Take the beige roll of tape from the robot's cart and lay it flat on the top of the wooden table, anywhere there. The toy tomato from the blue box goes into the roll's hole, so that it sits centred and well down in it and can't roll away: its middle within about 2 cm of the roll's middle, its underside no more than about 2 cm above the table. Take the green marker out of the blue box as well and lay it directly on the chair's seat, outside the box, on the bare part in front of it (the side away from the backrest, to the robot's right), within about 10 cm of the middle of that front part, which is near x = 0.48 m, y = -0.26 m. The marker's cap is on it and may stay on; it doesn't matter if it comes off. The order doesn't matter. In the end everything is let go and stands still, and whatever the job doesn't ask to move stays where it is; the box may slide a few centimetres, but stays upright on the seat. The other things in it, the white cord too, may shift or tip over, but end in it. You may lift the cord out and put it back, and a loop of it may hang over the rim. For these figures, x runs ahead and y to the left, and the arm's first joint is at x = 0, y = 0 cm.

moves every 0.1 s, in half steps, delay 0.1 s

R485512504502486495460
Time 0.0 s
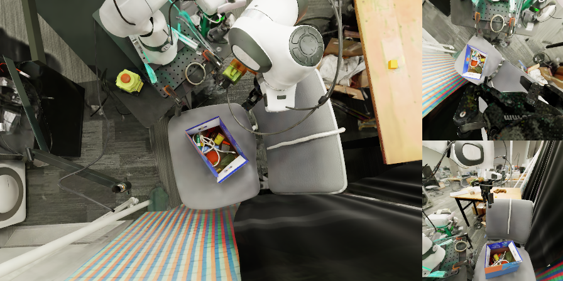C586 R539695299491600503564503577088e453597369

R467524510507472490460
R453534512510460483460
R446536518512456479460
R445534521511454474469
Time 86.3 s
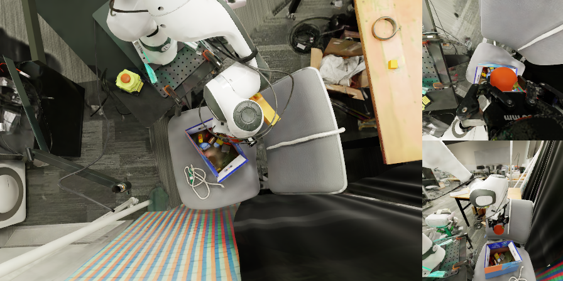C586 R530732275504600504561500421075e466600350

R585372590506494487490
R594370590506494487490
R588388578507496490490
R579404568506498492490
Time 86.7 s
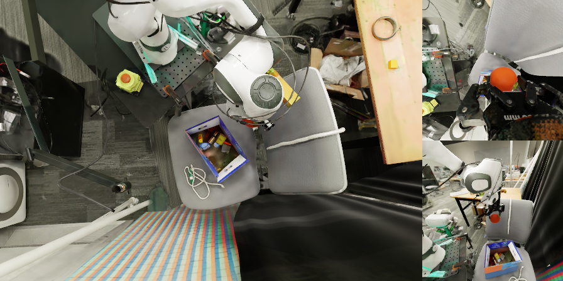C586 R542718287508599506564499423075e458598356

R574420561506498492490
R558438548508500492490
R560440548509500491490
R566440553509500491490
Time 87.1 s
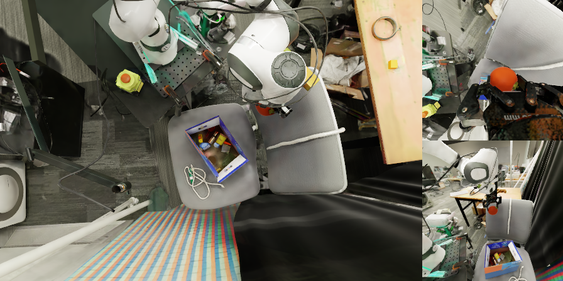C586 R553708296510599506567498426075e456598358

R577436558509498491490
R565442551508500492490
R569444552510500493490
R573448552510500491490
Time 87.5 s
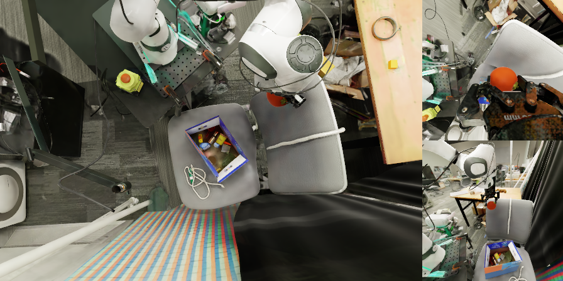C586 R561702303513599507568496427075e457598359

R582446556510498491490
R570454549510500493490
R572456550510500493490
R578458552510500491490
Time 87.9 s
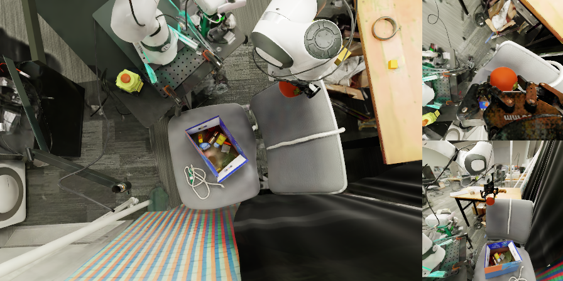C586 R571698309515598509569496428075e460598359

R586456558510498491490
R572458550510498493490
R575462553512498492490
R579464555512500492490
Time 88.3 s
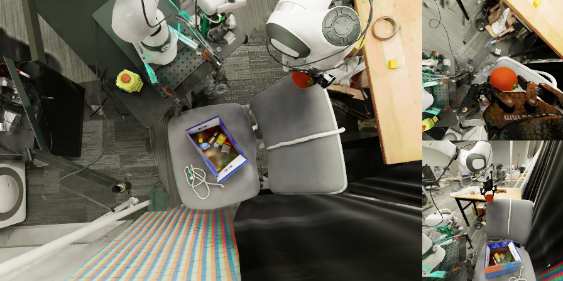C586 R580696316518598511571495430075e464599359

R588464559513500490490
R574466550510500491490
R578468552510500491490
R583472554511500490490
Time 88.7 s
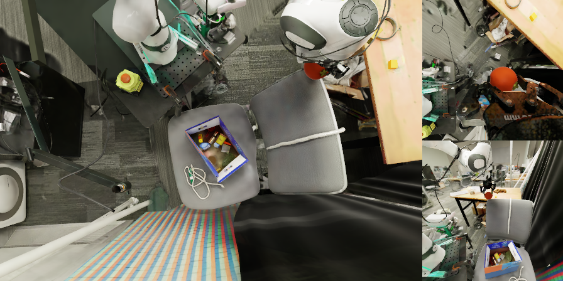C586 R590694323520597514572495431075e469600359

R592472558511498490490
R581474549511500490490
R586478549509500489490
R590480549510500487490
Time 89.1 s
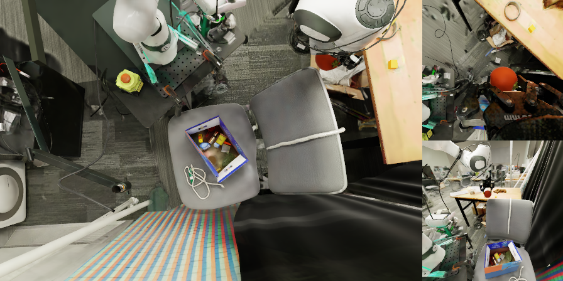C586 R599694330521596517573496432075e475601359

R598482555511500485490
R584480546510500487490
R586482547510500487490
R590484549510500487490
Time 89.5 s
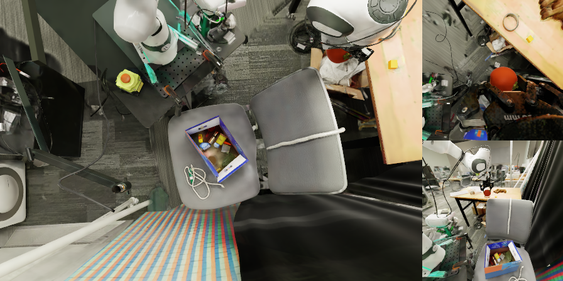C586 R609696336524595520574496433075e482604359

R598484555511500485490
R584482546510500487490
R588484548510500487490
R592484550511500485490
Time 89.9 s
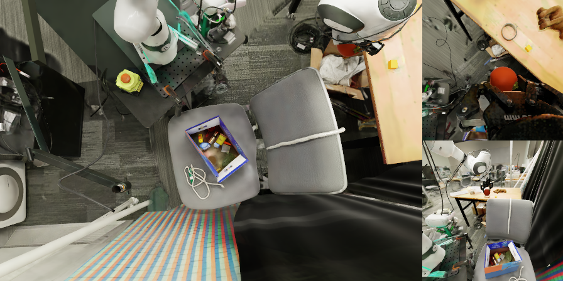C586 R619698343527593524575495434075e489607358

R598482555511500485490
R586480549511500485490
R581480545508500486490
R573478539508500486490
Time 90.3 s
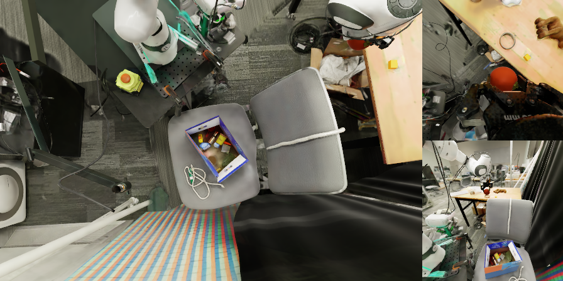C586 R628701349530592527575495435075e496610358

R566474534508500488490
R561472531508500488490
R553472528508500488490
R548470526507502490490
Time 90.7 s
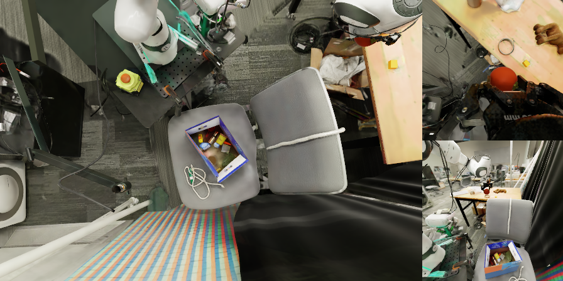C586 R634702353531591528576494435075e500613358

R544470524507502490490
R542468523507502490490
R540468522507502490490
R540468524507502490490
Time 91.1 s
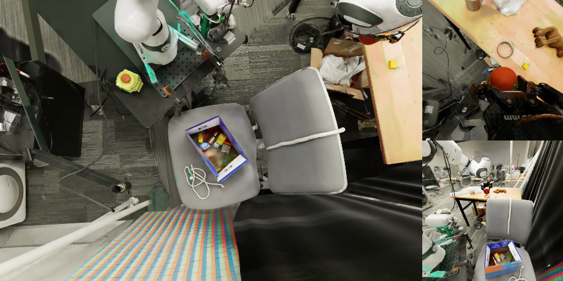C586 R638703355532590529576494435075e502615358

R534468522506502492490
R529466517506502492490
R526466516506502492490
R522464514506502492490
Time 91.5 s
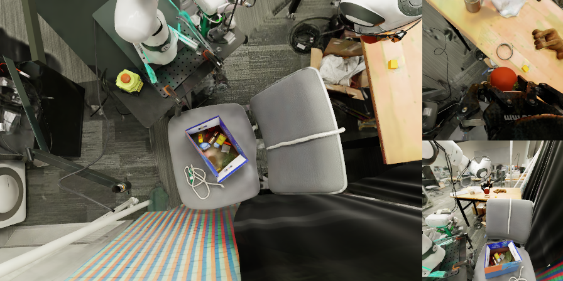C586 R640703356533589530576494436075e504617358

R520464513505502494490
R520464513505502494490
R517470512505502494490
R509482509
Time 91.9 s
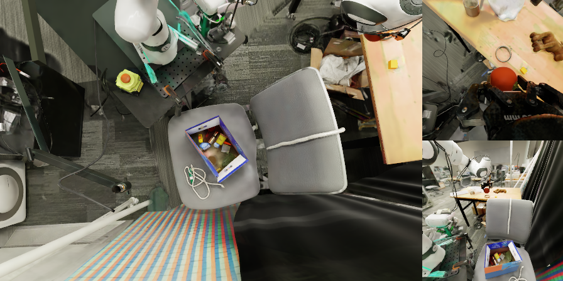C586 R642701357535588531576493435075e504617358

R501492503
hold
R497500497
R497500497
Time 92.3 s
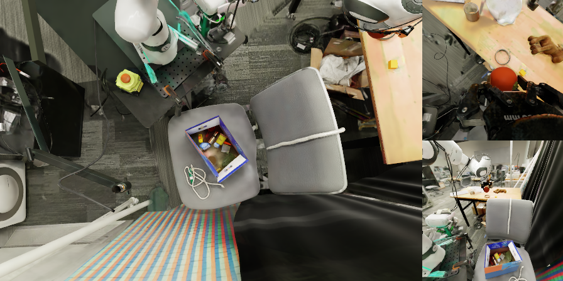C586 R643699358536587532575493434075e504617359

R497500497
R497500497
R496500498
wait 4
R520512513
R544524528
R567534541
R570536535
R579540533
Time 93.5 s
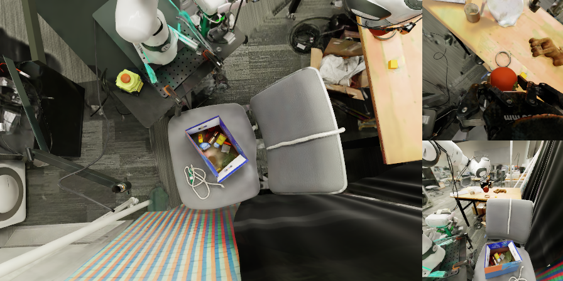C586 R646701362536587533576493436075e507619360

R587542532
R595544533
R582538528
R582542528
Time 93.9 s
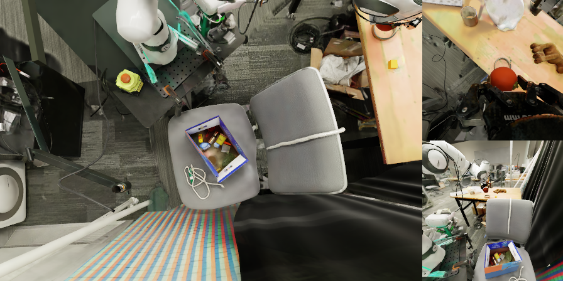C586 R656706369537586534576492436075e515627361

R582546528496502505490
R585548529496502505490
R572542521496502505490
R557556510496504505490
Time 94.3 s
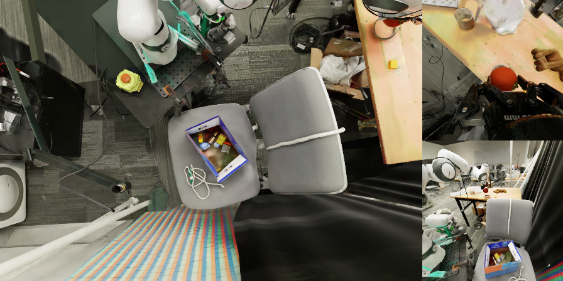C586 R665710374538586534576492436075e522637363

R540564498498504505490
R527566492498504505490
R518550488498504505490
R512542488498504505490
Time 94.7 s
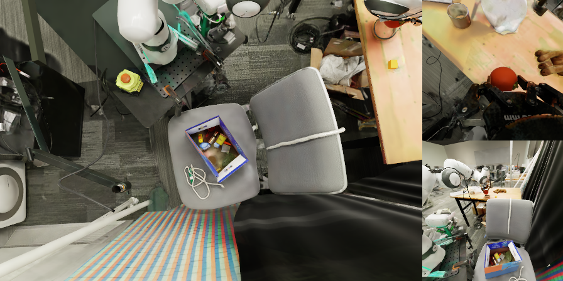C586 R671719378537586534576492436075e527648364

R510534487496504505490
R508532488497504503490
R506530487497504503490
R506524487
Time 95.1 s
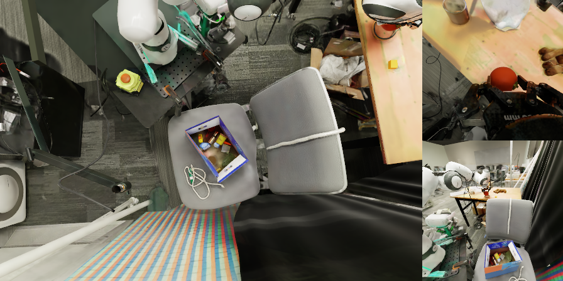C586 R672723378537587534577493436075e529651364

R508524486
R508524486
R508528488
R508530488
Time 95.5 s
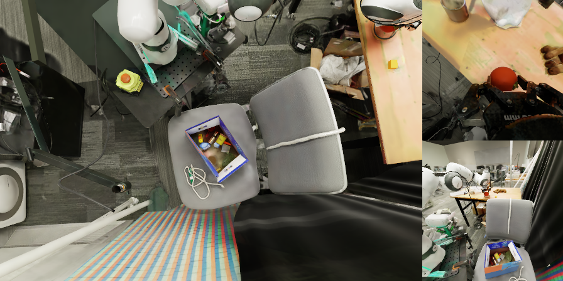C586 R672726377536587533576493436075e529652364

R508524488
R508518488
R508512488
R507508490
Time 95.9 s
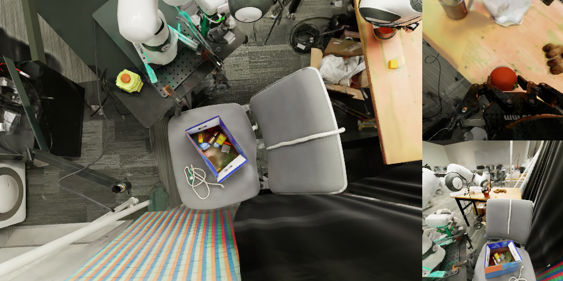C586 R672728377536587533576493436075e529653364

R507508490
R507508490
R507508490
R506506492
R505504494
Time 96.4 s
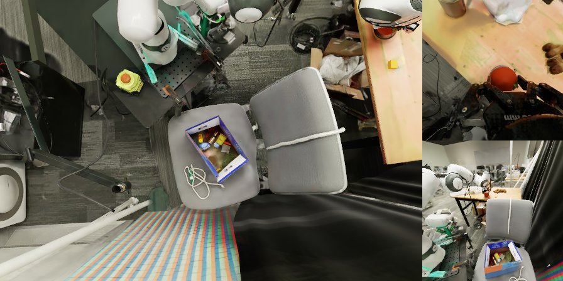C586 R672729376536588532576492436075e530654364

R503500497
hold
hold
hold
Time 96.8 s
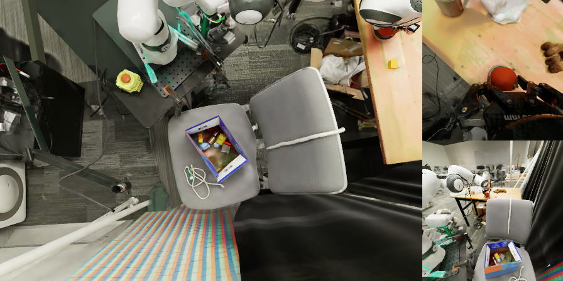C586 R673729376537588531575492435075e530656364

R497500503
R497500503
R497500503
R497500501
R496500500
hold
R496500500501500503514
R496500500501500503514
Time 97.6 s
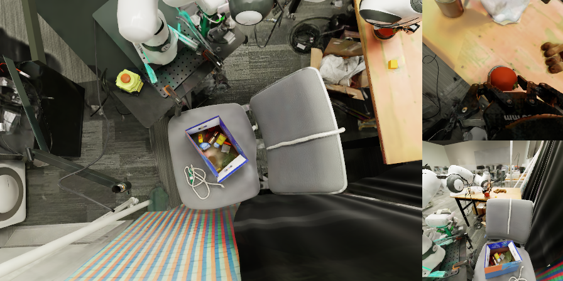C586 R673729376537587532575492435075e530656364

R496500500501500503514
R498500499500500500507
hold
hold
